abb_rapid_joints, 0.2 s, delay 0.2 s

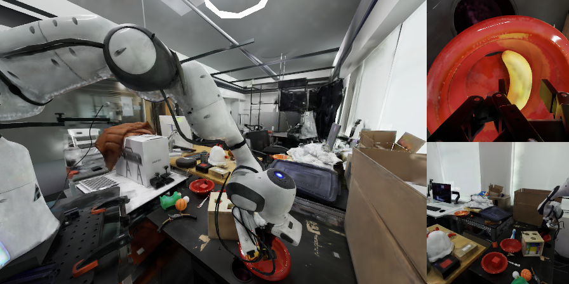R joints -19 67 -5 -87 43 150 -32, 603 -234 45, 13 24 -96, 46 85 27, 44. Camera 235 -476 532, 56 81 -20, 82 -57 -1
MoveAbsJ [-19.2,66.6,-5.0,-87.2,43.2,150.5,-32.2], vmax, fine, tool0;
g_MoveTo 44.2;

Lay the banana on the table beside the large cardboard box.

MoveAbsJ [-18.6,71.5,-5.2,-82.0,42.7,150.6,-30.5], vmax, fine, tool0;
g_MoveTo 37.0;
